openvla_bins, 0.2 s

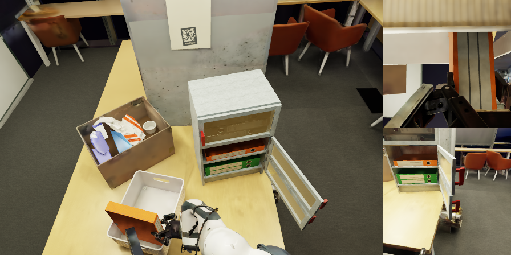R -167 466 1187, -83 15 53, -27 73 -63, 50. Camera 1389, -7 -67 -74

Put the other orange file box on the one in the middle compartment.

128 128 128 128 128 127 28
